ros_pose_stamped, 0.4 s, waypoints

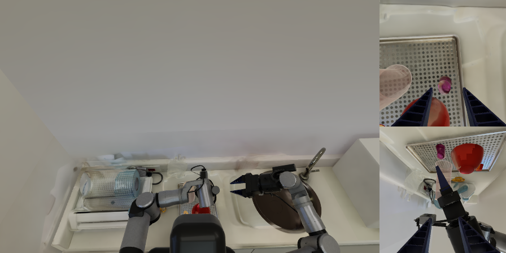R 394 -218 225, 19 78 -59, -98 16 -11, 42. L 440 -97 90, 47 -11 -87, 0 -99 12, 48. Camera -86 -21 1191, 69 1 -72, -2 -100 -3
right_pose: {position: {x: 0.3942, y: -0.2177, z: 0.2247}, orientation: {x: -0.597, y: 0.663, z: 0.254, w: 0.372}}
right_gripper: {position: 0.0416}
left_pose: {position: {x: 0.4403, y: -0.0968, z: 0.0902}, orientation: {x: 0.968, y: 0.013, z: 0.244, w: 0.061}}
left_gripper: {position: 0.0475}

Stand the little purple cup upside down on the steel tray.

right_pose: {position: {x: 0.3942, y: -0.2177, z: 0.2247}, orientation: {x: -0.598, y: 0.663, z: 0.254, w: 0.373}}
right_gripper: {position: 0.0415}
left_pose: {position: {x: 0.4401, y: -0.0976, z: 0.1073}, orientation: {x: 0.968, y: 0.013, z: 0.244, w: 0.062}}
left_gripper: {position: 0.0476}
